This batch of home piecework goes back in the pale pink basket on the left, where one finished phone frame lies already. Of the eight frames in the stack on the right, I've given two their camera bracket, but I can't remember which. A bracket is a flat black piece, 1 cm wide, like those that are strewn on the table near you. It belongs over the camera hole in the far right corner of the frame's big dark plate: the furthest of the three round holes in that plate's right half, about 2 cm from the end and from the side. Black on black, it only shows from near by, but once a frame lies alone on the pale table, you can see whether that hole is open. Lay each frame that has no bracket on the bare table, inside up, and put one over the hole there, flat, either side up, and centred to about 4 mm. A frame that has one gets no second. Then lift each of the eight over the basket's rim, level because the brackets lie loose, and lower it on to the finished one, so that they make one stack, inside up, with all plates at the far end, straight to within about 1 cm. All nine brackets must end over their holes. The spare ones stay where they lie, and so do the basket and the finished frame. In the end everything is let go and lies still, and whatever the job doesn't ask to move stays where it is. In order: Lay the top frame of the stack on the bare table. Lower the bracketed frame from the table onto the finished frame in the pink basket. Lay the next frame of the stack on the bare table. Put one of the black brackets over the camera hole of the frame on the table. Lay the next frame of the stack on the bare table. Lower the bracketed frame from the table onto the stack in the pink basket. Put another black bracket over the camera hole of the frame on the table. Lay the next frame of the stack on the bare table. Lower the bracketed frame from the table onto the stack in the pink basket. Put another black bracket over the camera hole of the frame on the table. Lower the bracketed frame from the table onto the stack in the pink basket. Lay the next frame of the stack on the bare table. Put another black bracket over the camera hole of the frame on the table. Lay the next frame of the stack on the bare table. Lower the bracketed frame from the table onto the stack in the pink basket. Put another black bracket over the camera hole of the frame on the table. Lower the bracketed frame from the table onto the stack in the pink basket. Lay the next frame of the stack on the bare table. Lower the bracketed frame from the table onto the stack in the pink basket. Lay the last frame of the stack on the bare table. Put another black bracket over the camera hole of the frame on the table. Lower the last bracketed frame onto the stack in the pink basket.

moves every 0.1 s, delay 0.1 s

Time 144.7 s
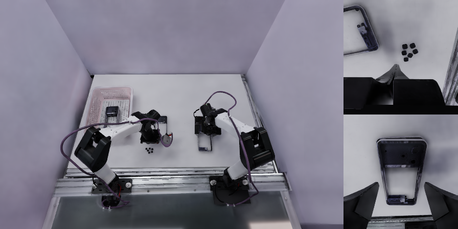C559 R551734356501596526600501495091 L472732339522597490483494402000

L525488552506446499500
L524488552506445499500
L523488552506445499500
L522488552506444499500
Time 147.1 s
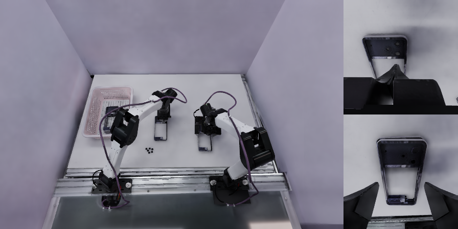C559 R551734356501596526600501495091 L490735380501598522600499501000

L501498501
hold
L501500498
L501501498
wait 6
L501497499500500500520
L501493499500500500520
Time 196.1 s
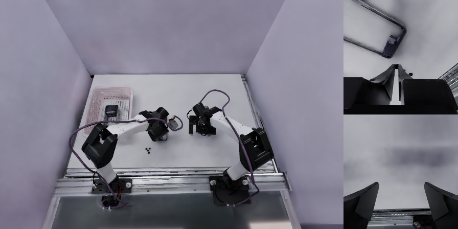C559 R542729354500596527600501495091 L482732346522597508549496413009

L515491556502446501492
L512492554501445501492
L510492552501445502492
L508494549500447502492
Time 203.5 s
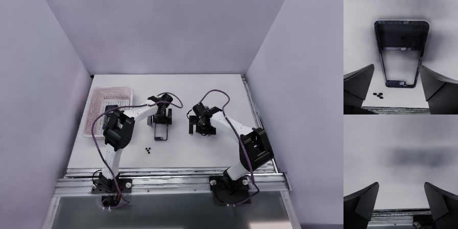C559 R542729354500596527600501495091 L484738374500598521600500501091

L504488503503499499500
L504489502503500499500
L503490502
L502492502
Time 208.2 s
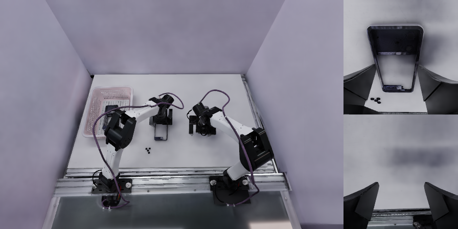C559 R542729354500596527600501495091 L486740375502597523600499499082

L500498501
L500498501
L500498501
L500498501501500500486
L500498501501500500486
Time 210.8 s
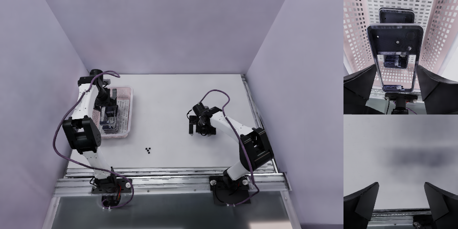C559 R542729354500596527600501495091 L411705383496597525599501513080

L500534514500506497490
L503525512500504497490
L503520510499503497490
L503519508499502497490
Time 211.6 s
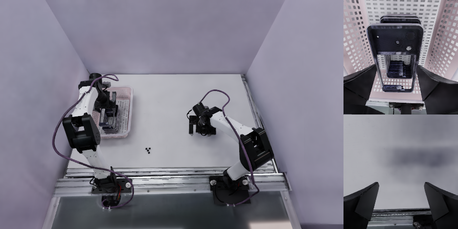C559 R542729354500596527600501495091 L408714386498597526600500508080

L501507501
L501501500
L500498500
L500498499
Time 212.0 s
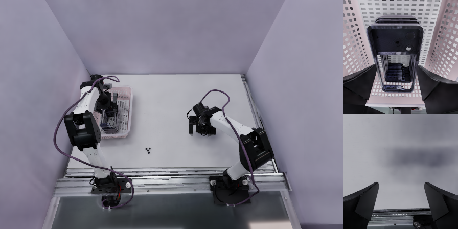C559 R542729354500596527600501495091 L409718386500597524600499508080

L499498499
L500498499
L500498499
L500498499
L499498499
L499498499
L500498499
L500500500
L500503500
L499511501499499500490
L499518502
L499518503
L499517504
L499512505
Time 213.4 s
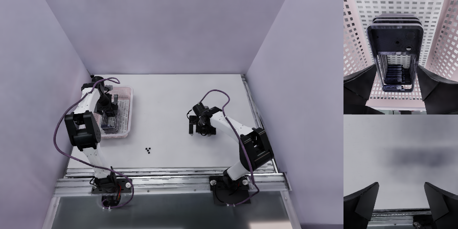C559 R542729354500596527600501495091 L409721385500597523600498508080

L499508505
L499507504
L499507503
L499507502
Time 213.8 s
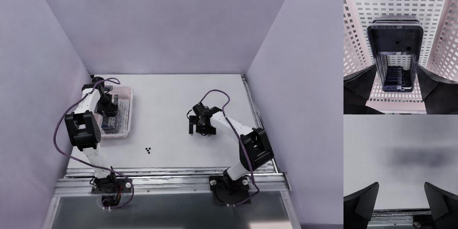C559 R542729354500596527600501495091 L409721386500597524600499508080

L499507502
L499507502499500501514
L499506501499500501512
L499503500499500501511
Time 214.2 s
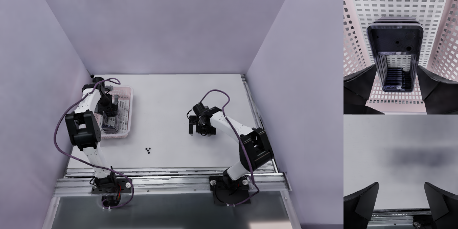C559 R542729354500596527600501495091 L409723386500597523600499508085

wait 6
L500496500
L501492500
L500477500
L500462500
L500453502
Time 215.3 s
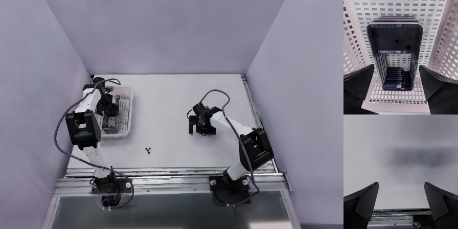C559 R542729354500596527600501495091 L409722386500597522600499507091

L500453500
L501469494
L501482491497500499500
L501492491496500499500
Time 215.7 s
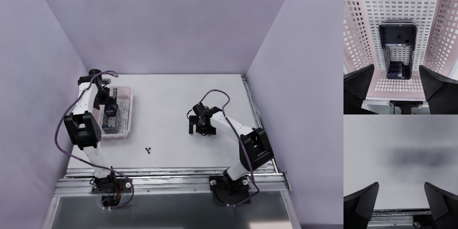C559 R542729354500596527600501495091 L408710389499597526600499507091

L501493495
L500493498
L500492500
L500492500
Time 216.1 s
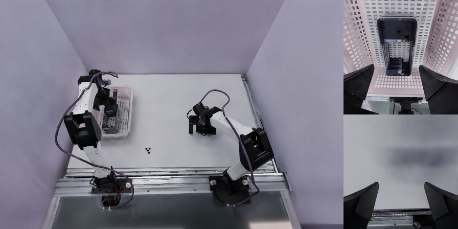C559 R542729354500596527600501495091 L409710387500598522600499507091

L500492501
L500493501
L500495501
L500498499
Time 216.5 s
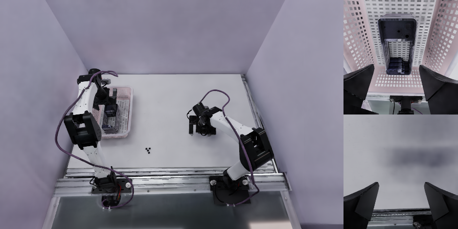C559 R542729354500596527600501495091 L409709387499597522600499507091

hold
hold
hold
hold
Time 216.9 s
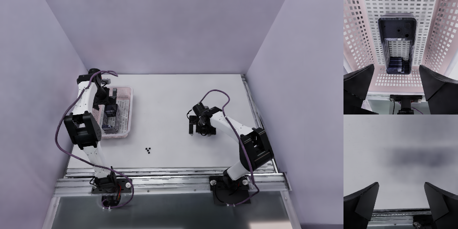C559 R542729354500596527600501495091 L409708387500598522600499507091

hold
hold
hold
hold
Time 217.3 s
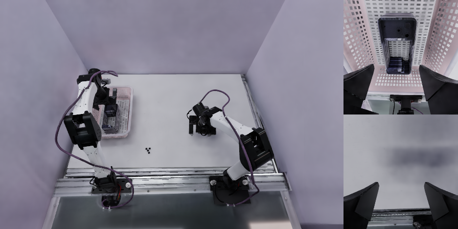C559 R542729354500596527600501495091 L409708387500598522600499507091

hold
hold
hold
hold
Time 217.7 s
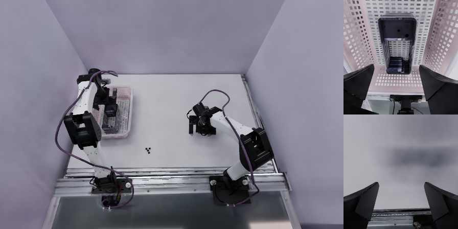C559 R542729354500596527600501495091 L409708387500598522600499507091

hold
hold
hold
hold
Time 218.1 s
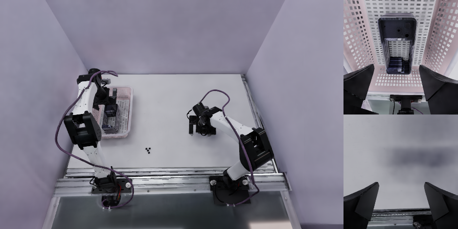C559 R542729354500596527600501495091 L409708387500598522600499507091

done
